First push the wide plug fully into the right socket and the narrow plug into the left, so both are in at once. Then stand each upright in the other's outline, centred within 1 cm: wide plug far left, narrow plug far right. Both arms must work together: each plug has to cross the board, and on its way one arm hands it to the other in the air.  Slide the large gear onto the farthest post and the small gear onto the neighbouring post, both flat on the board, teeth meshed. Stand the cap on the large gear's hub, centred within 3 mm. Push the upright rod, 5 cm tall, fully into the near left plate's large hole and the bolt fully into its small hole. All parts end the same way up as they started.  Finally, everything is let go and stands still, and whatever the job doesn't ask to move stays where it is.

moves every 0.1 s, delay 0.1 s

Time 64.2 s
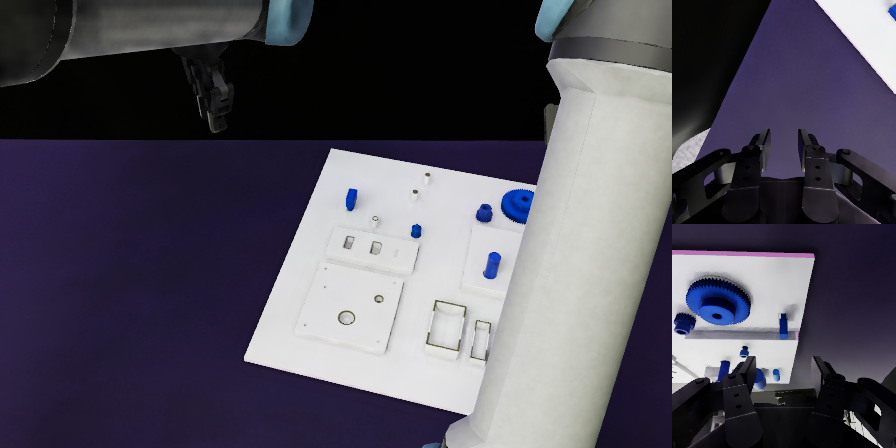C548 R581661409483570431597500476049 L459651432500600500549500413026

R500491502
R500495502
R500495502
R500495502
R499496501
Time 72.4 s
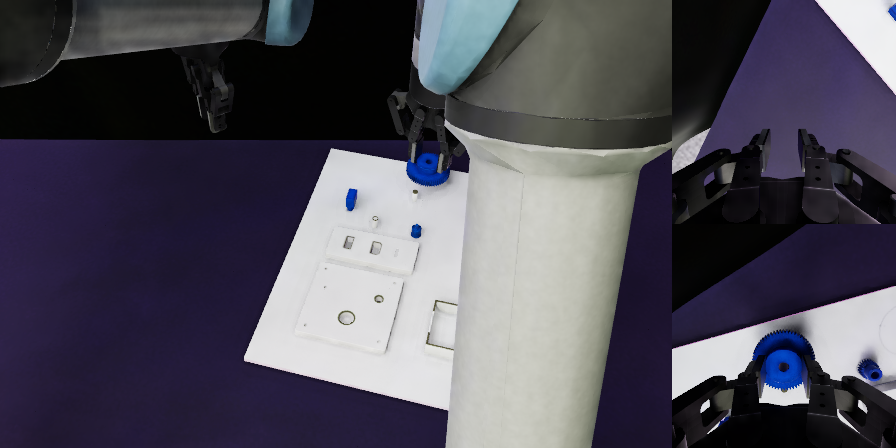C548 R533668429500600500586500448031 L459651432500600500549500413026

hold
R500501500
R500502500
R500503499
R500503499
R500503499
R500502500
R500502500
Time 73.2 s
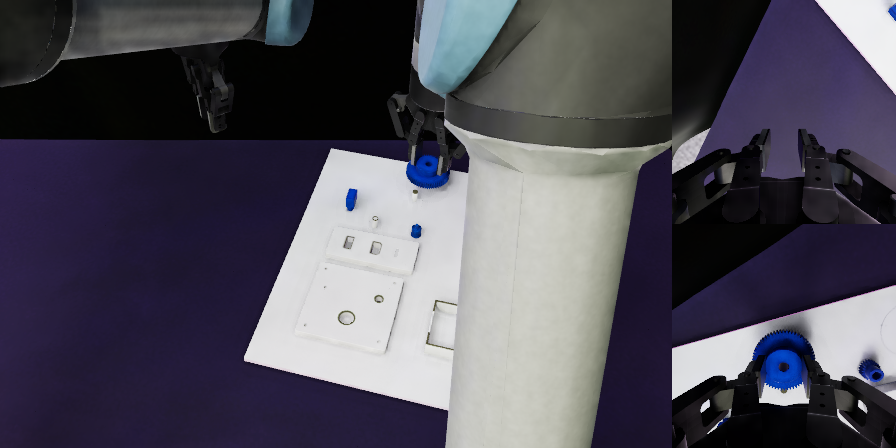C548 R533669428500600500586500448031 L459651432500600500549500413026

R501502500
R500502500
R500502500
R500502500
R500502500
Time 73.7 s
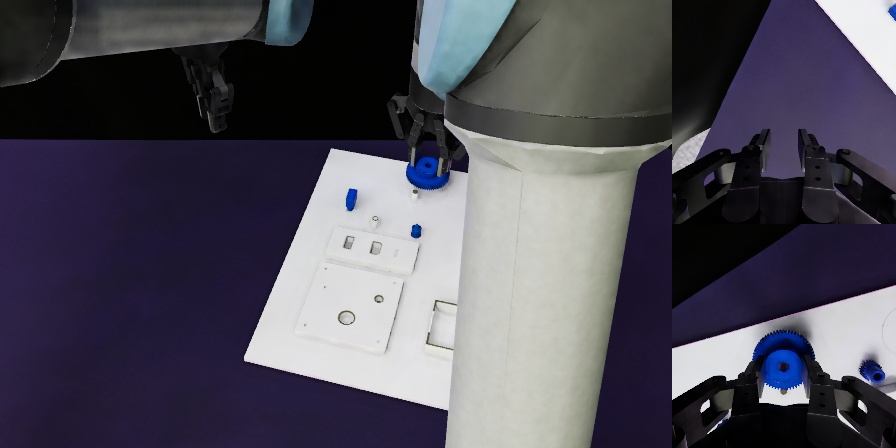C548 R533669428500600500586500448031 L459651432500600500549500413026

R500502500
R500503500
R500503500
R500502500
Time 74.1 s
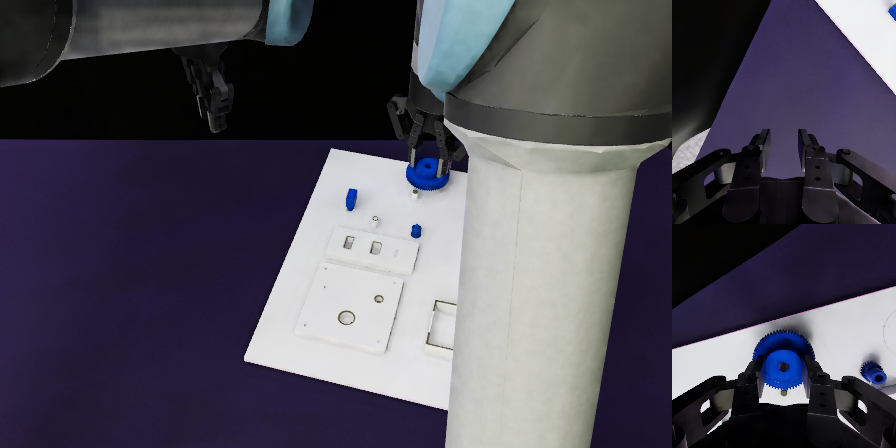C548 R533670429500600500586500448031 L459651432500600500549500413026

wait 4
R500503500
R500505500
R500505500
R500504500
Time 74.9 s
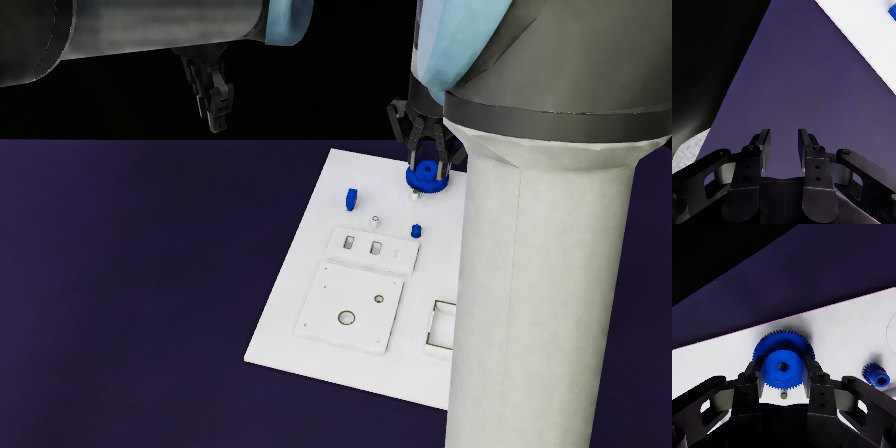C548 R533671429500600500586500448031 L459651432500600500549500413026

R500504500
R500504500
R500504500
R500503500
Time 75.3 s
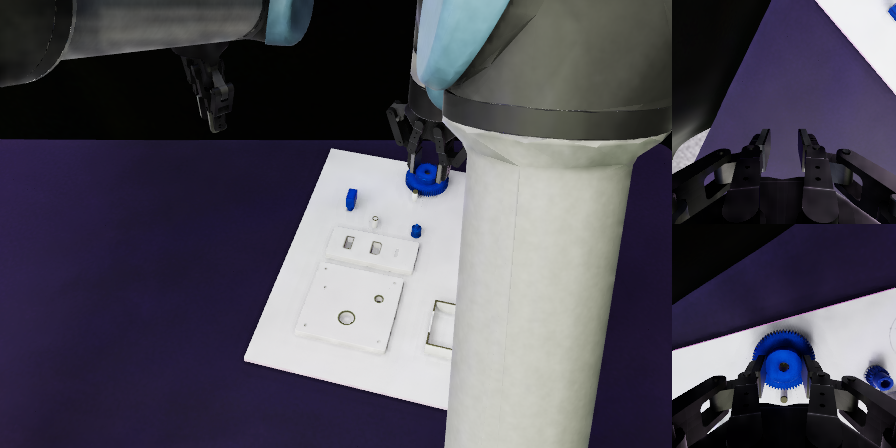C548 R533673429500600500586500448031 L459651432500600500549500413026

R500502500
hold
R500500500500500500515
R500500500500500500515
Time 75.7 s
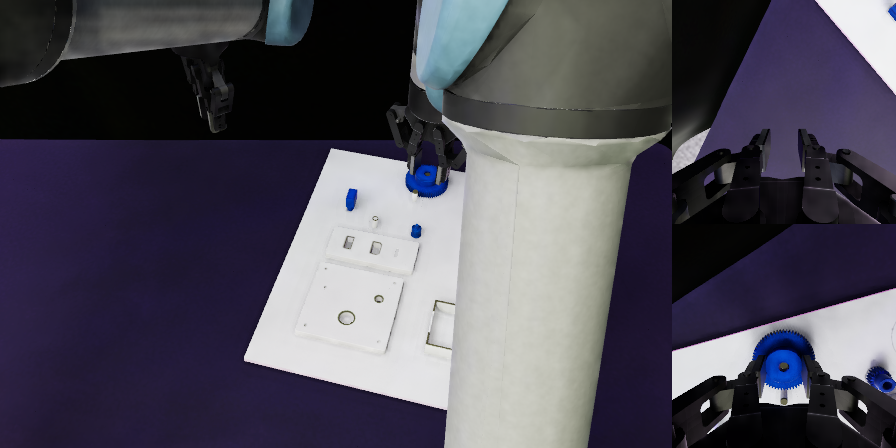C548 R533673429500600500586500448031 L459651432500600500549500413026

R500500500500500500515
R500500500500500500510
hold
hold
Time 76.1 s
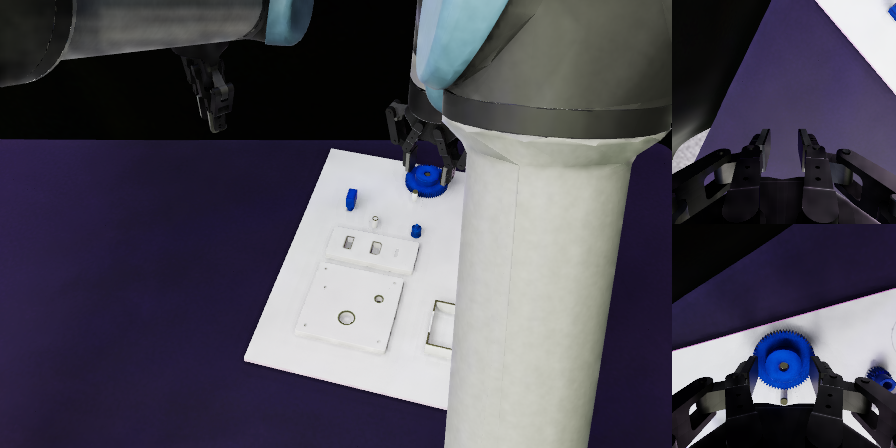C548 R533673428500600500586500448046 L459651432500600500549500413026

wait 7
R500494500
R500488500
R500488500
R500492501
R500495502
R500495502
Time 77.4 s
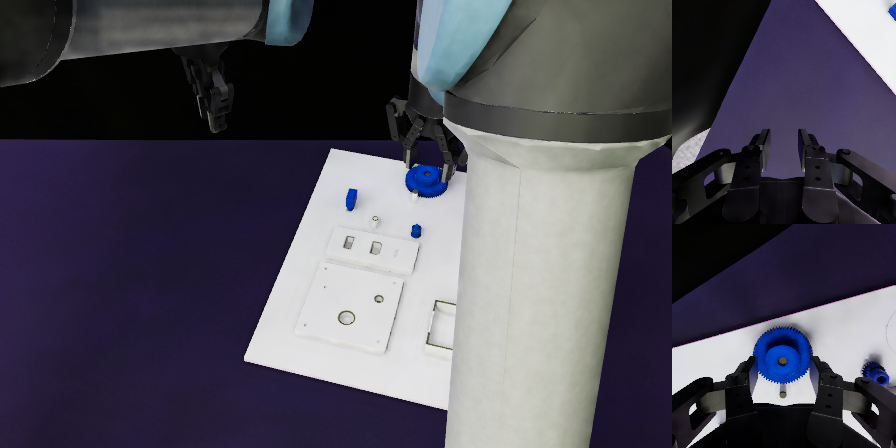C548 R533671428500600499586499448046 L459651432500600500549500413026

R500496502
R500497501
R500498501
R500498501
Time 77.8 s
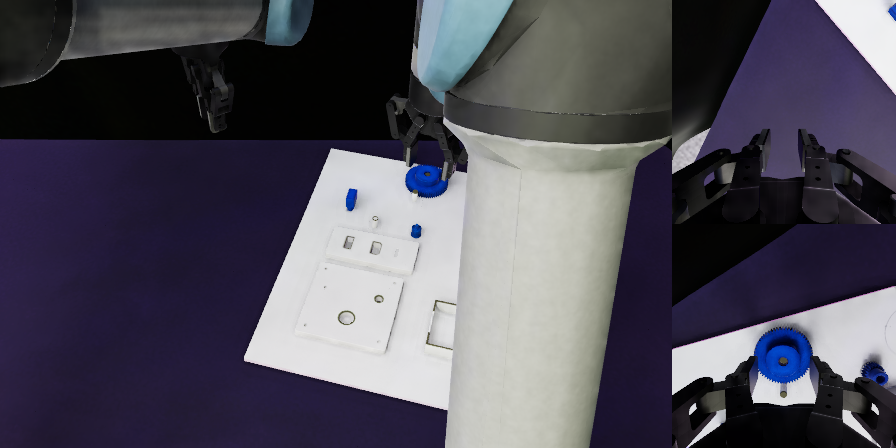C548 R533671428500600500586500448046 L459651432500600500549500413026

hold
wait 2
R513499490
R538498467
R559498444
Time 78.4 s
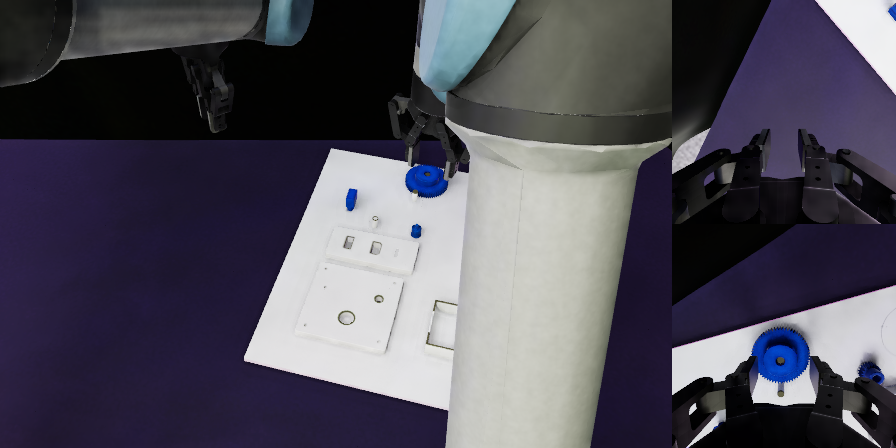C548 R535670426500600500586500448046 L459651432500600500549500413026

R552499445
R527500469
R507500491
hold
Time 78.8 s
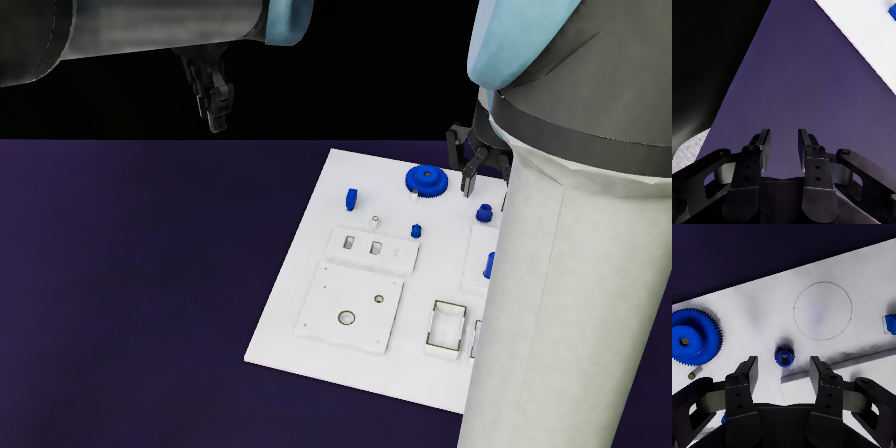C548 R551669412500600500586500448046 L459651432500600500549500413026

hold
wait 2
R500503500500500500485
R500504500500500500485
R500506499500500500486
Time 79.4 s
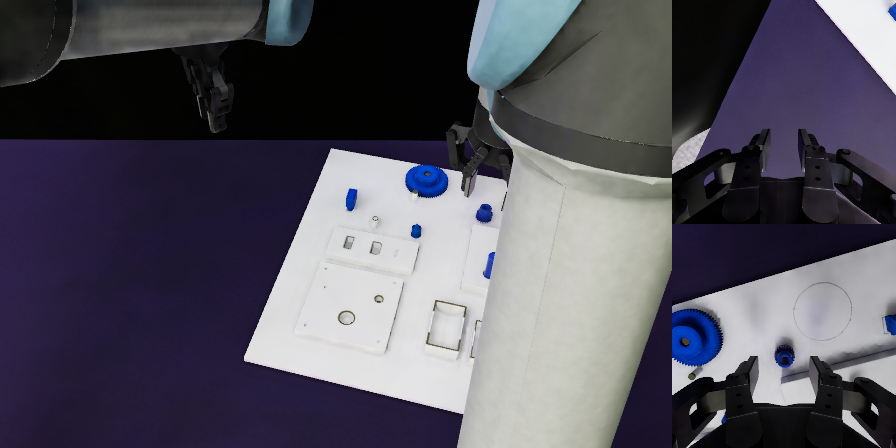C548 R551669412500600500586500448039 L459651432500600500549500413026

R500508499
R500509499
R500509499
R500509498
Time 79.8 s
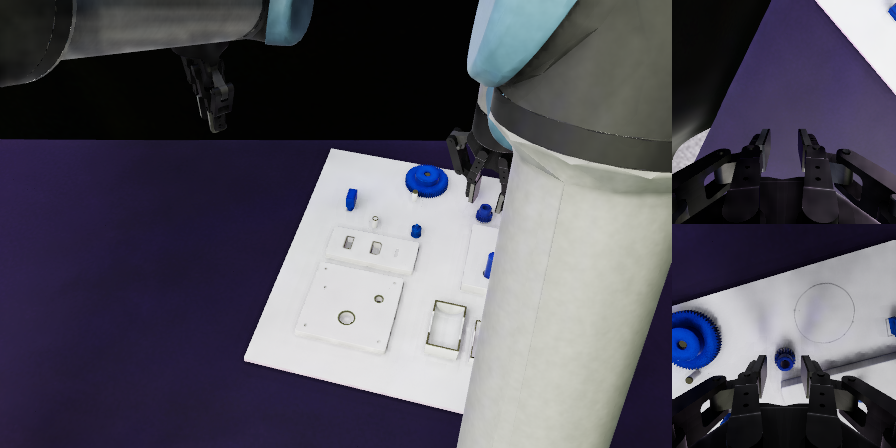C548 R551671412500600501586500448031 L459651432500600500549500413026

R500509498
R500508499
R500506499
R500505499
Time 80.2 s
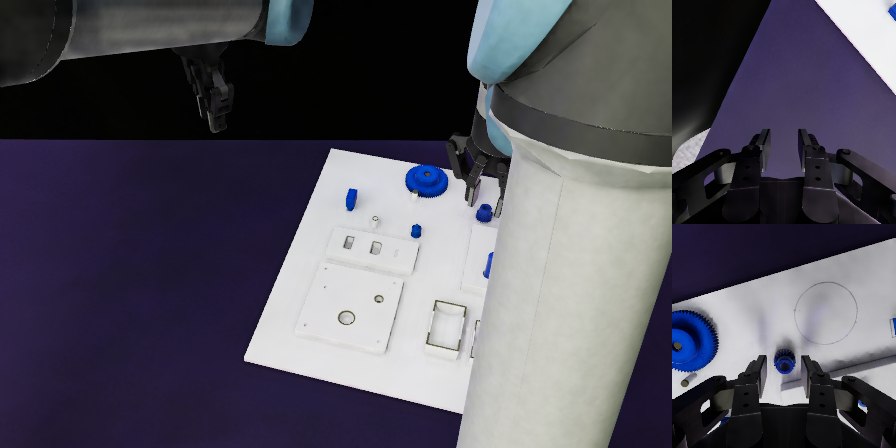C548 R551673412500600501586500448031 L459651432500600500549500413026

R500503499
R500503499
R500501499499500500469
R500500499500500500469
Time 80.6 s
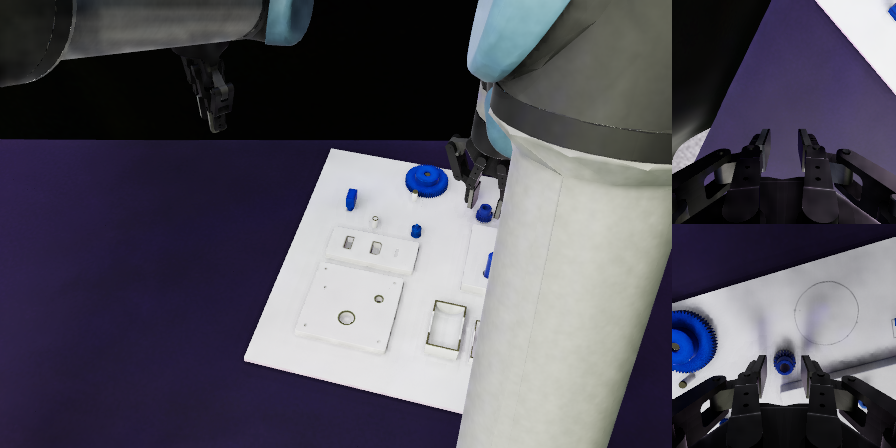C548 R551673412500600500586500448031 L459651432500600500549500413026

R500499500500500500470
R500499500500500500485
R500499500500500500486
R500498500500500500486
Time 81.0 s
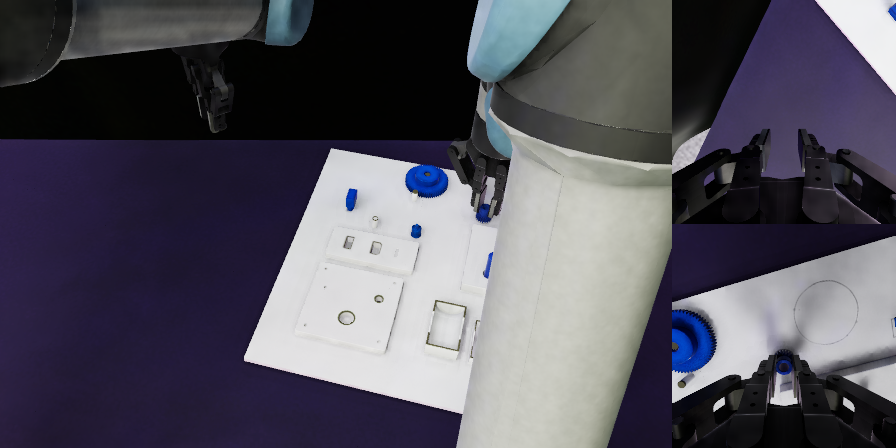C548 R551674412500600500586500448014 L459651432500600500549500413026

R500492501500500500486
R500487500
R500488501
R500493501
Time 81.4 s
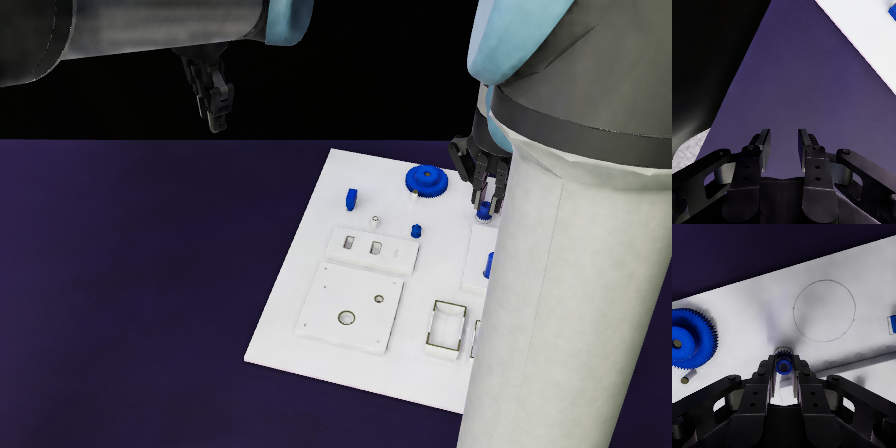C548 R551672411500600500586500448014 L459651432500600500549500413026

R500496502
R500497501
R500497501
R500498501
R500498501
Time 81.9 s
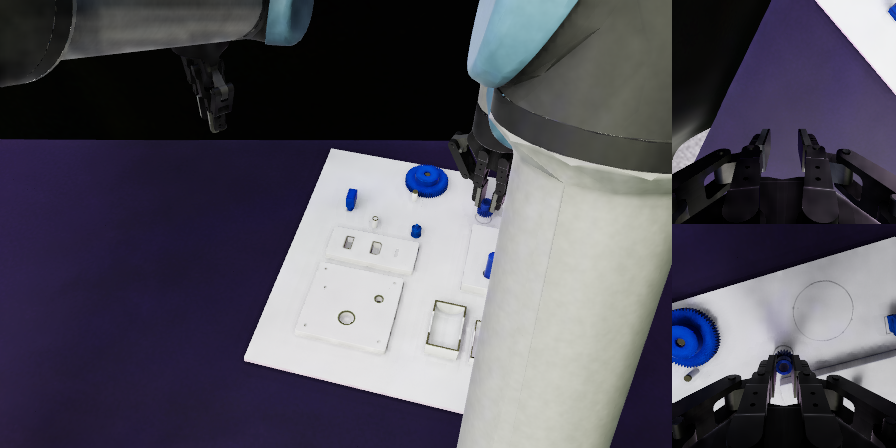C548 R551671412500600500586500448014 L459651432500600500549500413026

hold
hold
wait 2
R478496511
R433490530
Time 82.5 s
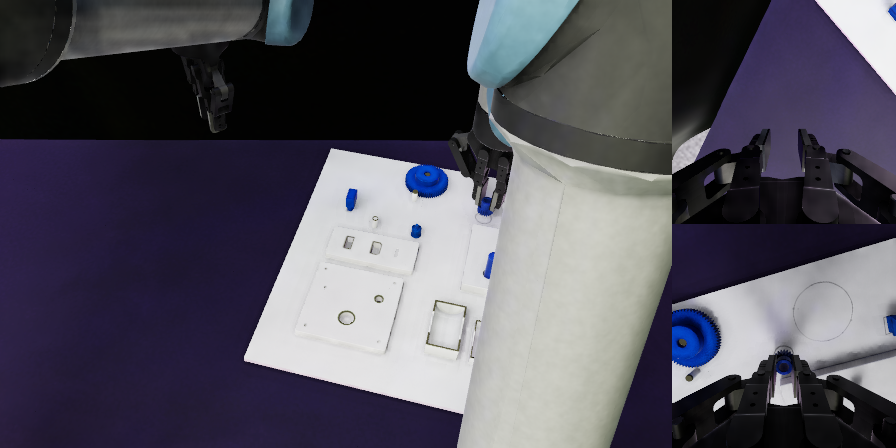C548 R550670412500600500586500448014 L459651432500600500549500413026

R412488535
R440494522
R481501505
R500504499
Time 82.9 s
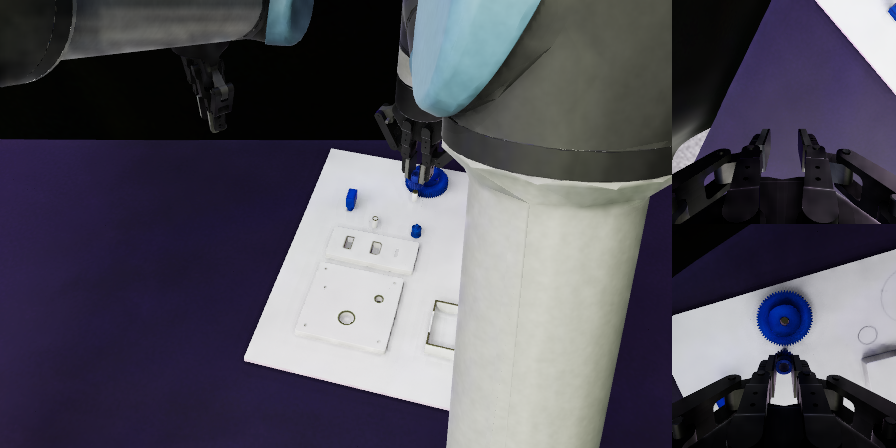C548 R528666421500600501586500448014 L459651432500600500549500413026

R500504499
R500504499
R500503499
hold
hold
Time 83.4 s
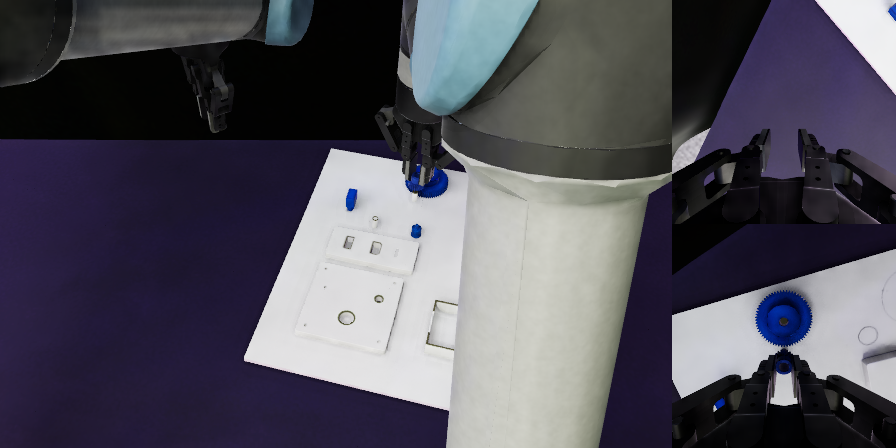C548 R528667420500600500586500448014 L459651432500600500549500413026

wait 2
R500501500500497500490
R500502499500494500490
R500503499500492500490
R500504499500493500490
R500503500500494500490
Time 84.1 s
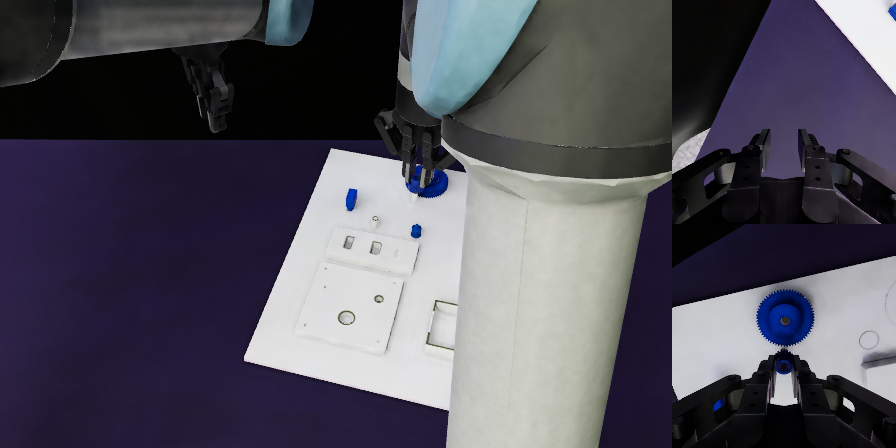C548 R528668420500600500589500454014 L459651432500600500549500413026

R500503500500495500490
R500502500500496500490
R500502500
R500502500
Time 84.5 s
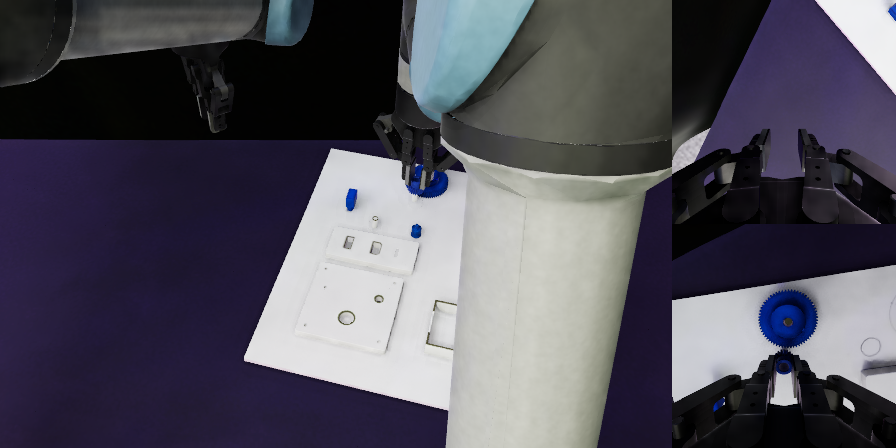C548 R528669420500600500592500460014 L459651432500600500549500413026

R500502499
hold
R500501499
R500501500
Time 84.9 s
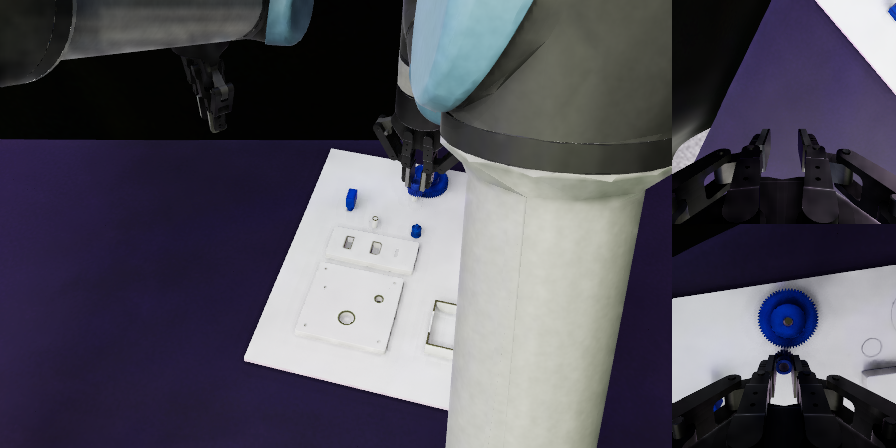C548 R528669420500600500592500460014 L459651432500600500549500413026

R500502500
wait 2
R500501500
R500502500
R500502500
hold
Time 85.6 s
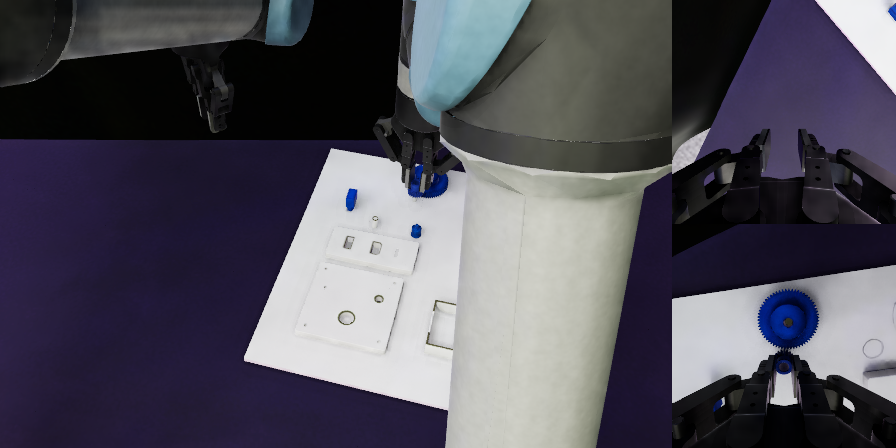C548 R528670420500600500592500460014 L459651432500600500549500413026

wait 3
R500503500
R500505500
R500505500
R500504500
R500504500
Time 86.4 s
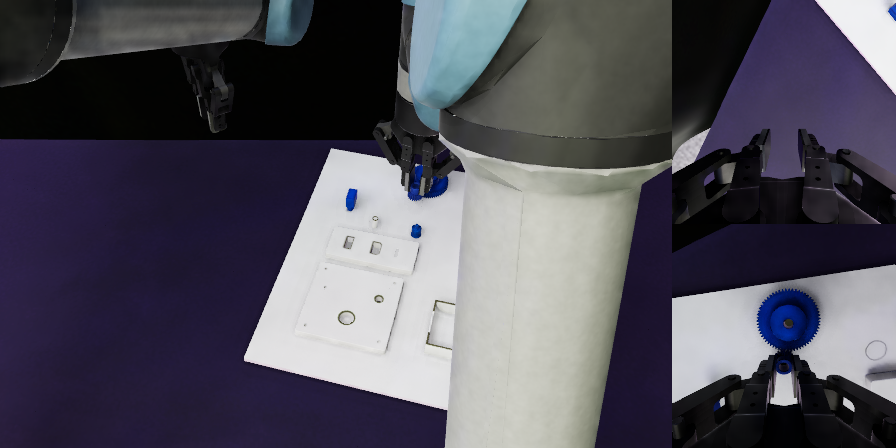C548 R528671420500600500592500460014 L459651432500600500549500413026

R500505500
R500504500
R500503500
hold
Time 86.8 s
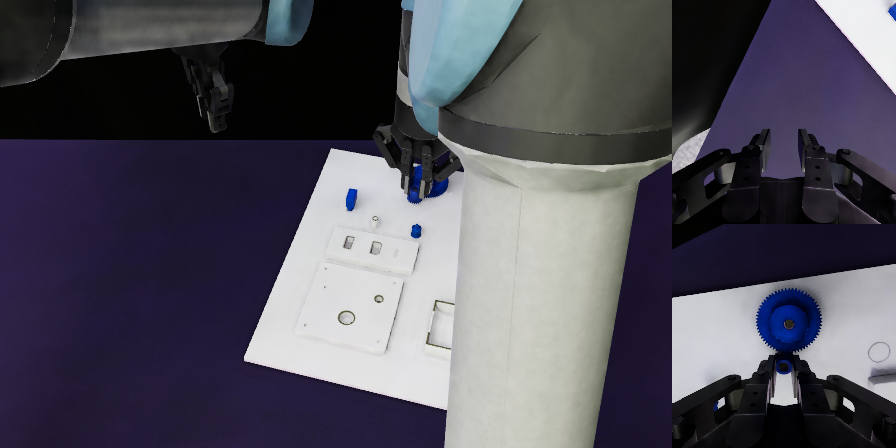C548 R528673420500600500592500460014 L459651432500600500549500413026

hold
R500500500500500500515
R500500500500500500515
R500500500500500500515
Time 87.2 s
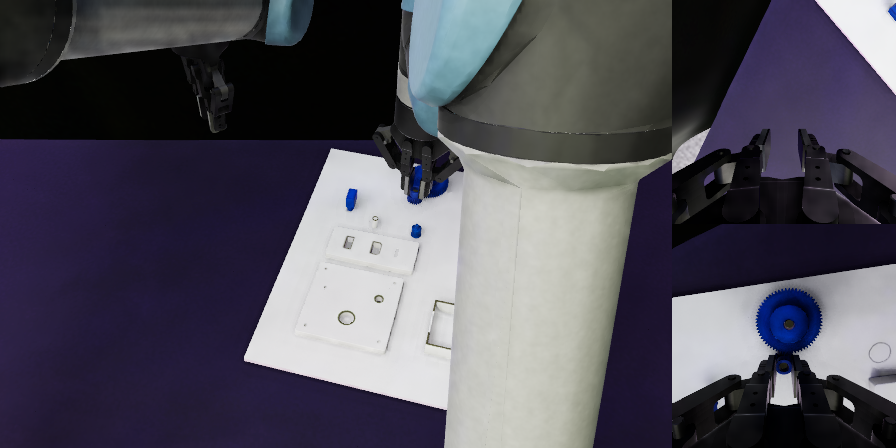C548 R528673420500600500592500460018 L459651432500600500549500413026

R500500500500500500507
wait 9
R500494500
R500488500
R500488501
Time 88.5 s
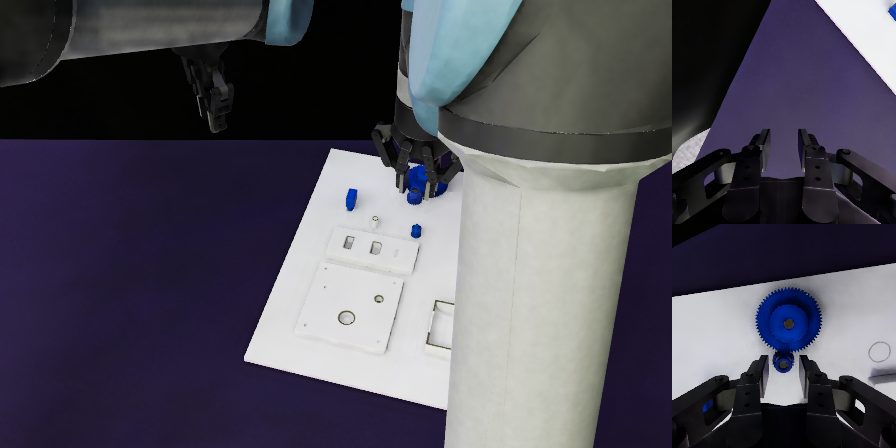C548 R528673420500600500592500460028 L459651432500600500549500413026

R500492502
R500496502
R500496501
R500496502
R500497501
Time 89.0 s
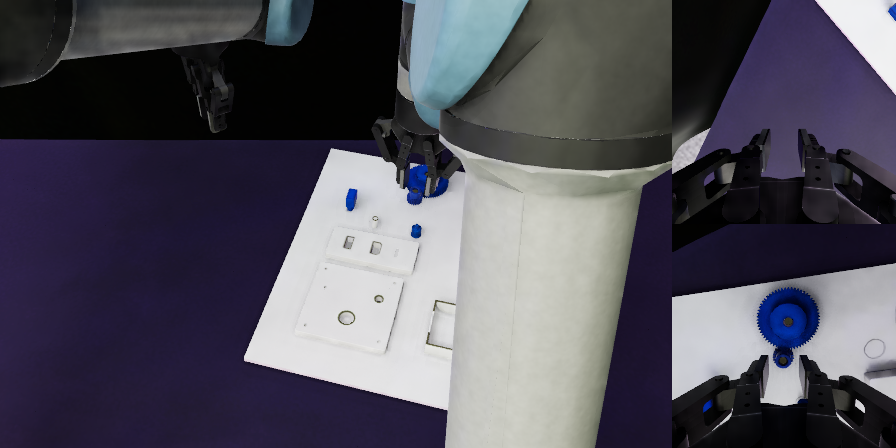C548 R528671420500600500592500460028 L459651432500600500549500413026

hold
hold
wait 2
R498498484500504500500
R496497452500511500500
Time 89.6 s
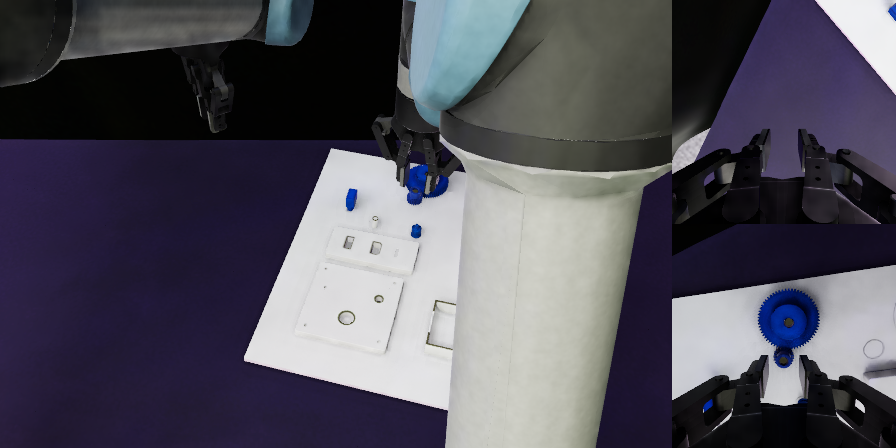C548 R528670420500600500592500460028 L459651432500600500549500413026

R495497438500514500500
R497499459500510500500
R499500488500503500500
hold
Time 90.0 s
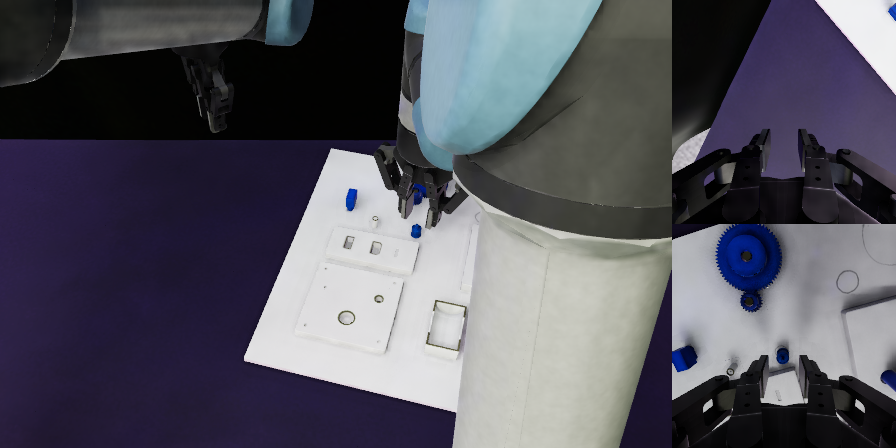C548 R527669404500600500586500448028 L459651432500600500549500413026

hold
hold
R499504500
R499507500
R499511499
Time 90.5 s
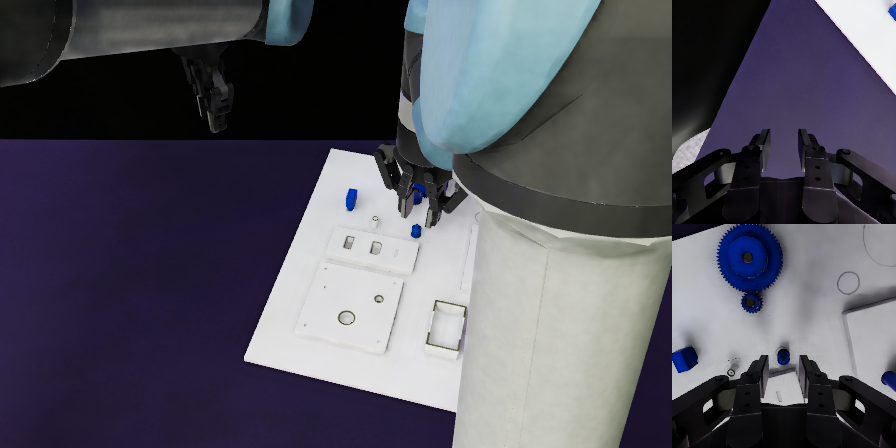C548 R527670404500600500586500448028 L459651432500600500549500413026

R500513499
R500514499
R500514499
R500512499
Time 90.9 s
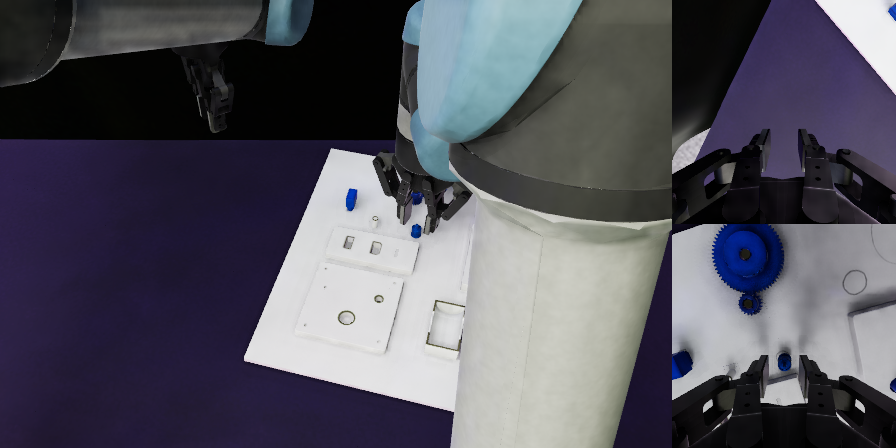C548 R527673404500600500586500448028 L459651432500600500549500413026

R500509499
R500506499
R500504498
R500503498
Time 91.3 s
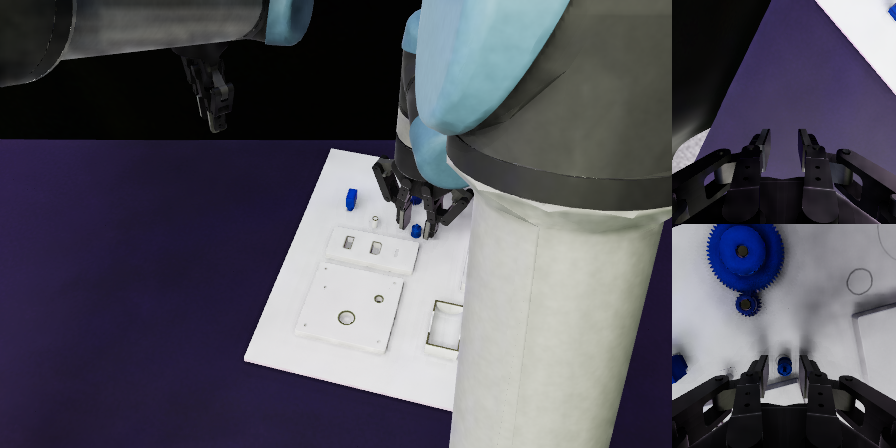C548 R527675404500600500586500448028 L459651432500600500549500413026

R500502499
R500501499500500500472
R500501499500500500472
R500500499500500500473
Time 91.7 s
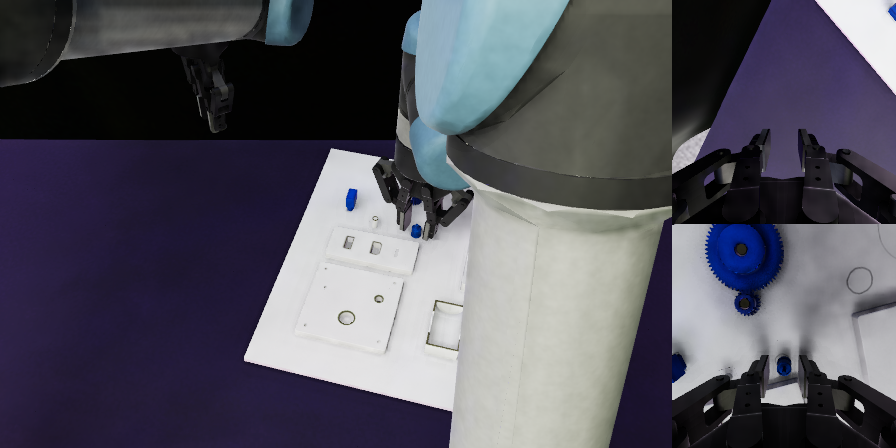C548 R527676404500600500586500448020 L459651432500600500549500413026

R500499500500500500488
R500499500500500500488
R500498501500500500488
R500492501
R500487501
R500482500
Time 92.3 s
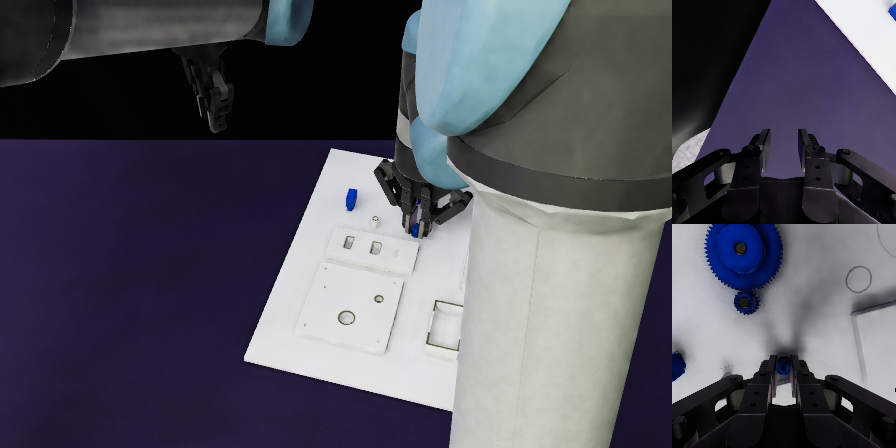C548 R527675404500600500586500448012 L459651432500600500549500413026

R500482500
R500481501
R500482502
R500487502
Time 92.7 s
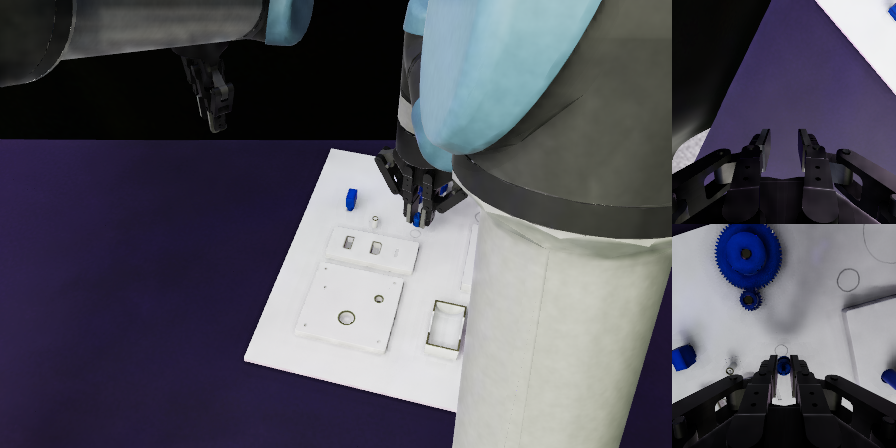C548 R527669403500600500586499448012 L459651432500600500549500413026

R500493501
R500497501
R500498501
R500498501
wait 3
